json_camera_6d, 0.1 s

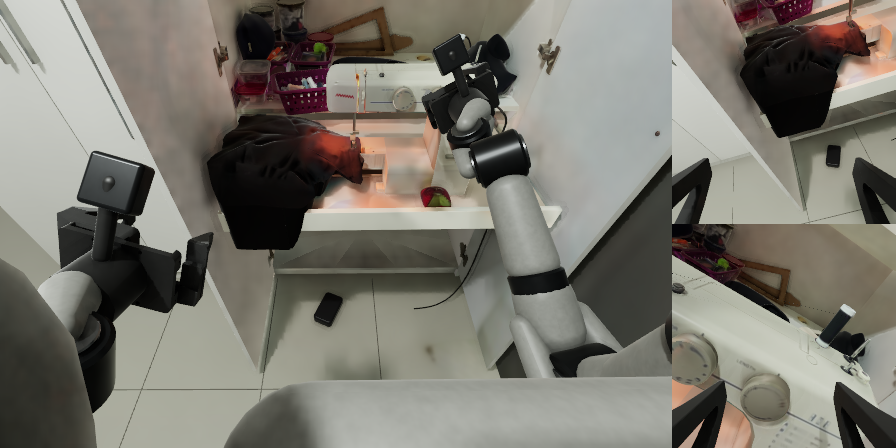R 205 -255 611, -9 -67 74, 87 -42 -28, 67. L -193 8 382, 6 -41 91, 96 28 6, 89. Base. Camera 558, -1 -69 -72
{"right": {"position": [0.205, -0.255, 0.611], "rotation": [-0.493, -0.616, -0.614, 0.866, -0.417, -0.277], "gripper": 0.067}, "left": {"position": [-0.193, 0.008, 0.382], "rotation": [0.276, -0.871, -0.407, 0.959, 0.276, 0.061], "gripper": 0.089}, "base": [0.000, 0.000, 0.000]}

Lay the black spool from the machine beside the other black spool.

{"right": {"position": [0.232, -0.275, 0.604], "rotation": [-0.474, -0.589, -0.655, 0.870, -0.426, -0.247], "gripper": 0.045}, "left": {"position": [-0.193, 0.008, 0.382], "rotation": [0.276, -0.871, -0.407, 0.959, 0.275, 0.060], "gripper": 0.089}, "base": [0.000, 0.000, -0.001]}
